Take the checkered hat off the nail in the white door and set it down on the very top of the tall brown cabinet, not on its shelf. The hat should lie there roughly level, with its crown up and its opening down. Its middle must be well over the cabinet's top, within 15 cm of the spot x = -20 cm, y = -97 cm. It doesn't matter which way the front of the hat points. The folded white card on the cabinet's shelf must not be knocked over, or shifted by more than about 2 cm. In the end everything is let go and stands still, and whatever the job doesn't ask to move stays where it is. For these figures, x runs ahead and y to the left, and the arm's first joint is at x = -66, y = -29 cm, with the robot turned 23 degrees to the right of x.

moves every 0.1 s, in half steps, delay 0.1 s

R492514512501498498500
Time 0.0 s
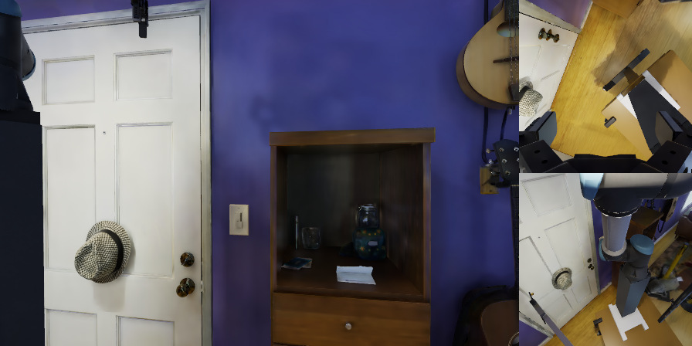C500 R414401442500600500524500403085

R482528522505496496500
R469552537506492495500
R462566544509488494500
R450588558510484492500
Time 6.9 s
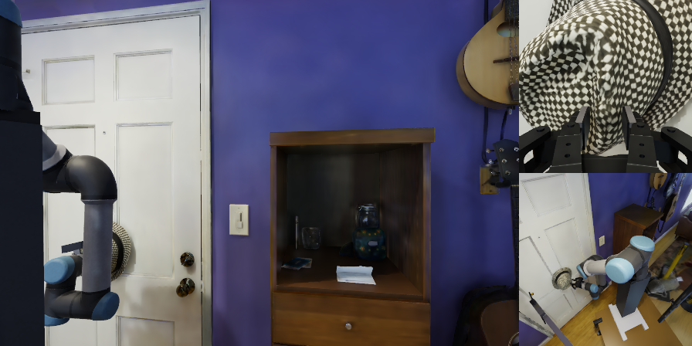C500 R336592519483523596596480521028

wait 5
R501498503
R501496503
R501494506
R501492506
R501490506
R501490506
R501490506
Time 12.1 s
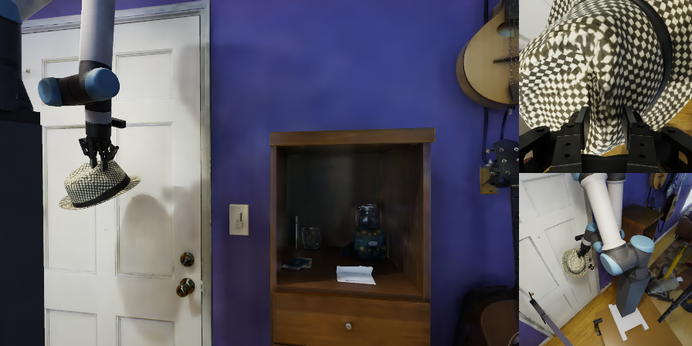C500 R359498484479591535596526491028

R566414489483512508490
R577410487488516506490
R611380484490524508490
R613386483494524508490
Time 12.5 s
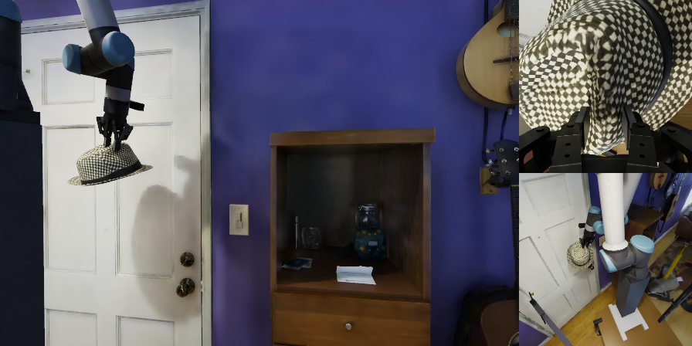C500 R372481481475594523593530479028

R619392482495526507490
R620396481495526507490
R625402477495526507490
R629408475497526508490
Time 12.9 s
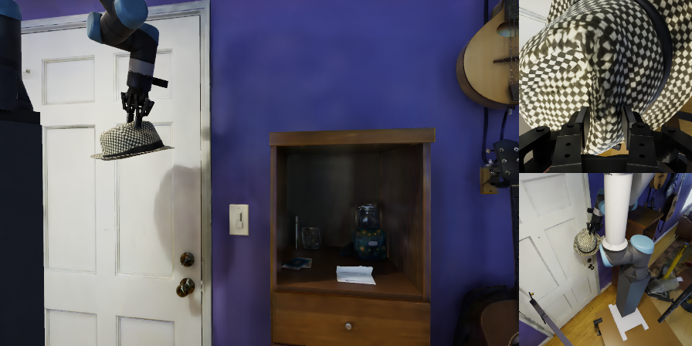C500 R395459477474594523586533461028

R635414474497526508490
R637420473495526507490
R640426470495524507490
R641432468495526507490
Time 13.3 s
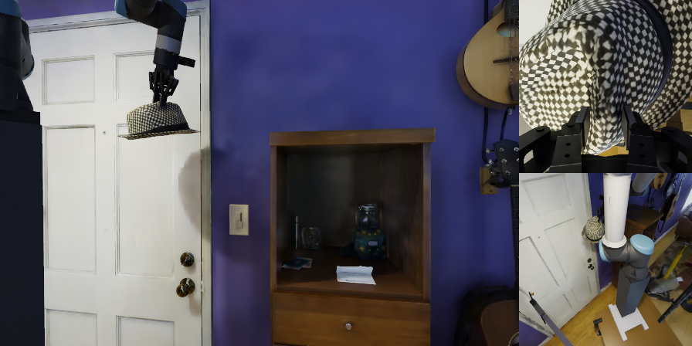C500 R416446472473593525577536448028

R643440465495526507490
R644448463495526507490
R648458458495526507490
R650462455495526507490
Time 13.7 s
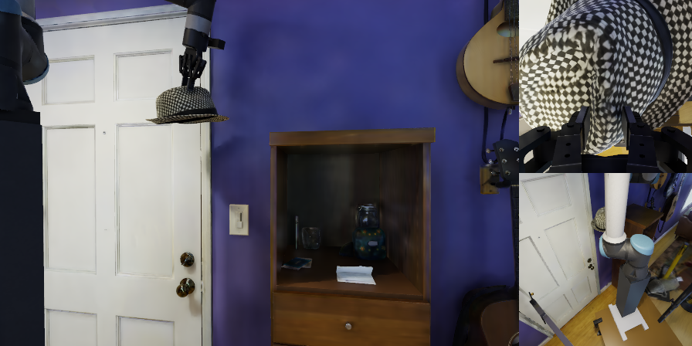C500 R441434466474593526566537435028

R651470453494528508490
R651474453494528508490
R651482453496528509490
R652486452494526508490
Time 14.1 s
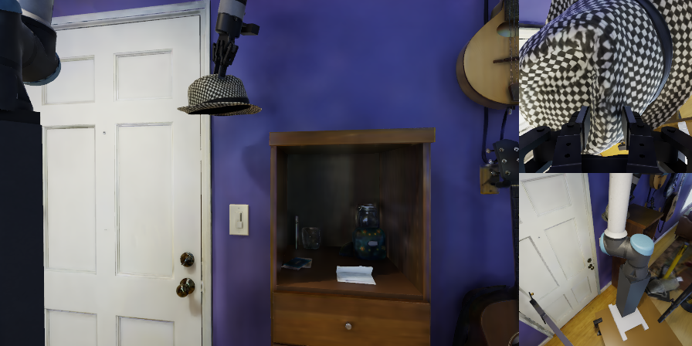C500 R471427457475592528551538422028

R654492453494526508490
R654496453494528508490
R654500456497526508490
R654504456497524508490
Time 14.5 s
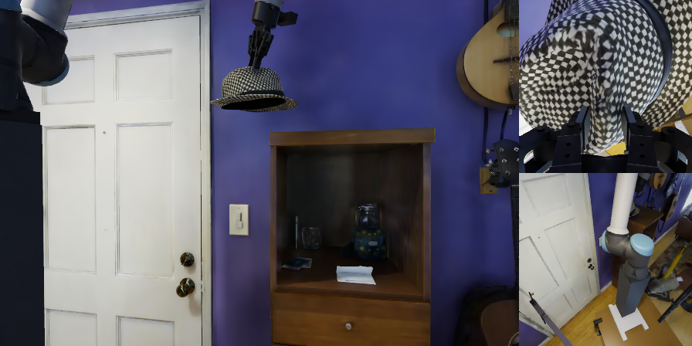C500 R495425450475592530538537415028

R655508458497516505490
R655510458498510503490
R647512463
R640516465
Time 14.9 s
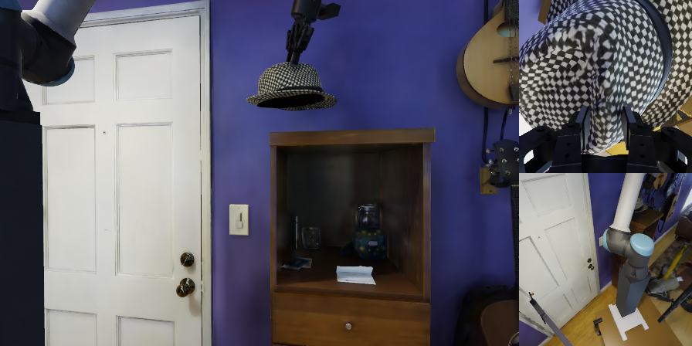C500 R526425442476592531526537411028

R619514472
R602514478
R575514483
R561514486
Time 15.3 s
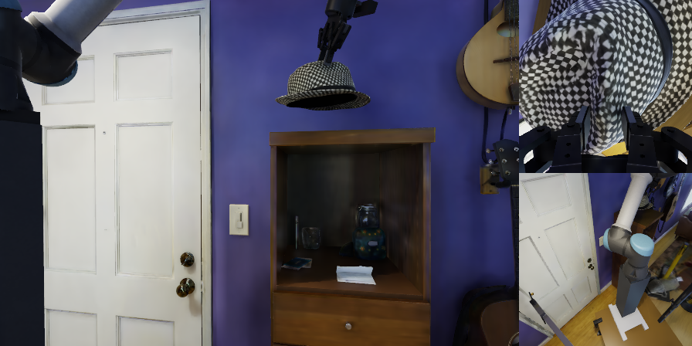C500 R547426437476592531526537411028

R533512491
R515510496
R501508498
R501508498
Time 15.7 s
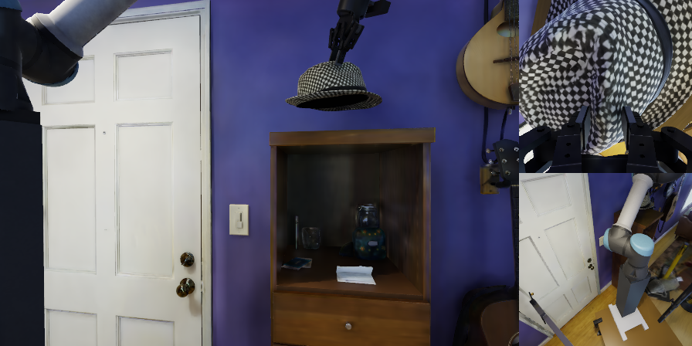C500 R553427436476592531526537411028

R501506498
R501508498
R501506498
hold
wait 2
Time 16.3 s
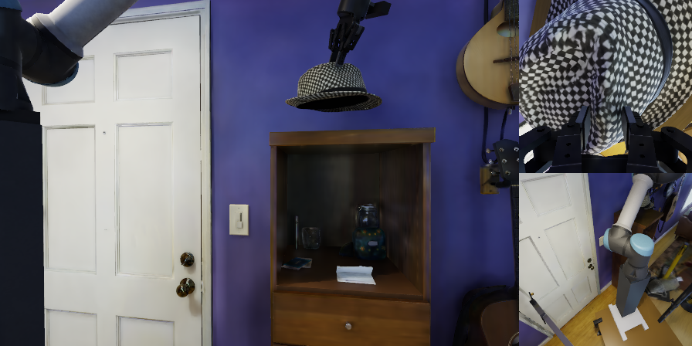C500 R553427436476592531526537411028

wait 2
R500516500
R500534500
R500556500
R500566500
R497568501
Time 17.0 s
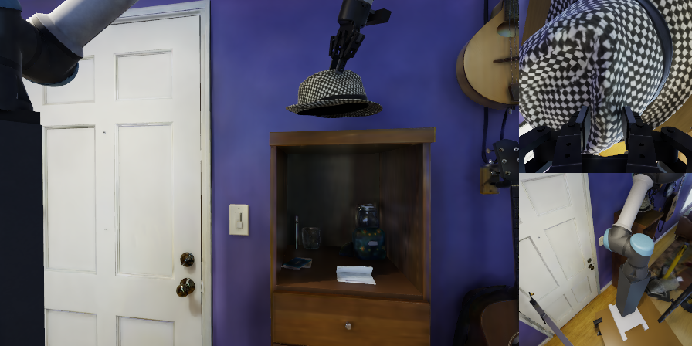C500 R553434436476592531526537411028

R497564501
R497556501
R499550502
R499540502
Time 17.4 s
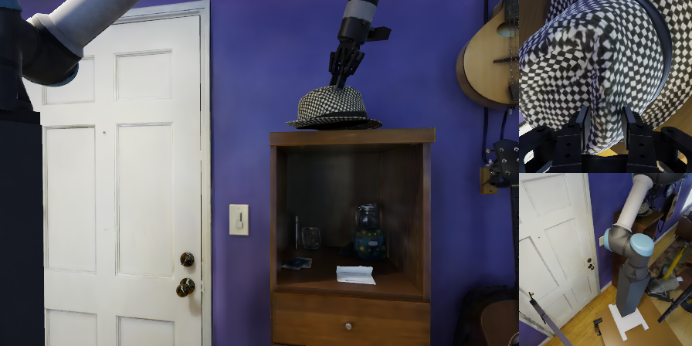C500 R553445436476592531526537411028

R497534501
R497524501
R497518501
R500510500
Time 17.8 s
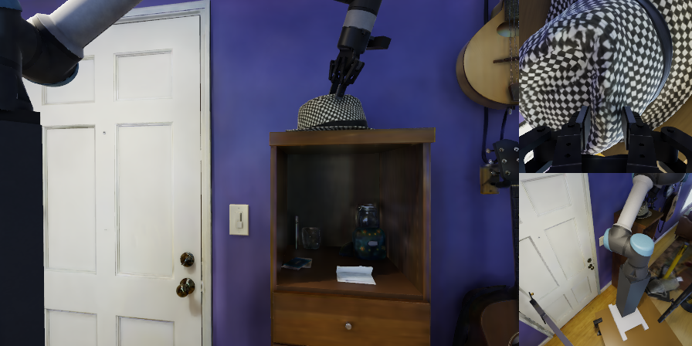C500 R553450436476592531526537411028

R499506502
hold
hold
hold
R499502502498500499522
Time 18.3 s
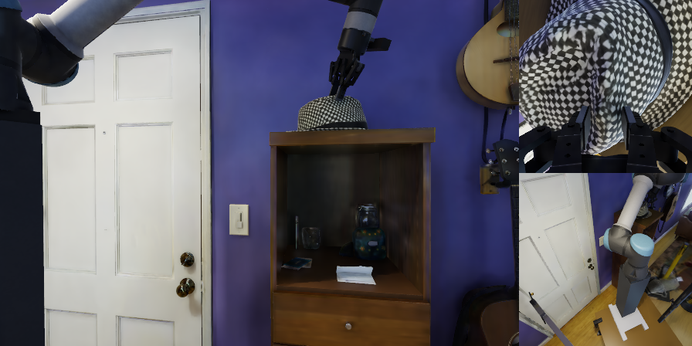C500 R553451436476592531526537411028

R499502502498500499522
R497500501497500501522
R499498502499500502513
R500498500
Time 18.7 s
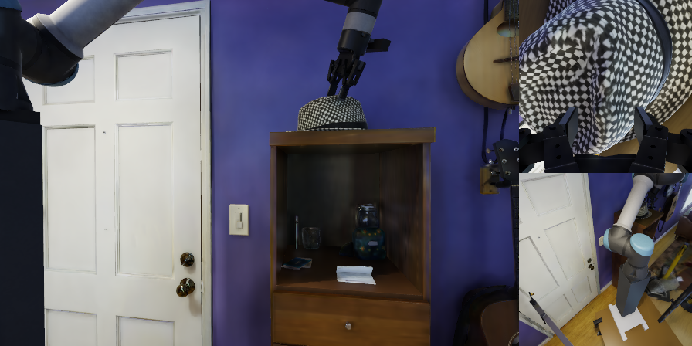C500 R553451436476592530526536410049

hold
hold
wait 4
R503486495
R506472492
